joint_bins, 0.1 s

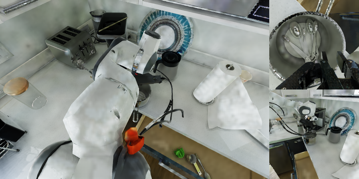R joints 33 19 -45 -98 26 103 -37, 607 -14 150, -7 23 -97, -28 93 24, 24. Camera 175 -42 763, 56 3 -83, 4 -100 0

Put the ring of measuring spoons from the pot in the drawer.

127 131 129 124 131 133 124 71
